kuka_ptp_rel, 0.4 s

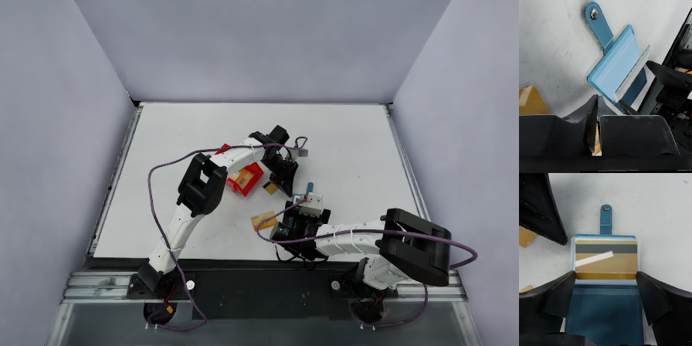R joints 65 87 31 -16 66 68, 224 -148 36, 88 -25 -39, -26 -97 4, 84. L joints -40 143 118 -51 45 -1, 304 -101 29, -31 -65 -69, -57 -45 68, 0. Camera -110 8 857, 51 0 -86, 0 -100 0

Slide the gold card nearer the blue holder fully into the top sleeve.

R: PTP_REL {A1 0.00, A2 0.04, A3 -0.01, A4 0.06, A5 0.00, A6 0.00}
R: GRIP(72.6)
L: PTP_REL {A1 0.00, A2 0.14, A3 0.22, A4 -0.17, A5 0.00, A6 0.00}
